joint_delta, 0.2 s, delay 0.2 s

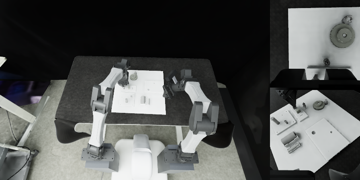R joints -3 103 75 -39 -38 -44, 390 -184 93, 34 61 -72, 79 -60 -13, 69. L joints -16 134 114 -52 -6 -13, 473 124 39, 32 1 -95, -3 -100 -2, 7. Camera -122 18 969, 52 2 -85, 3 -100 -1

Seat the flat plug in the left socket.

R447453523429449358505 L497479486508499496493
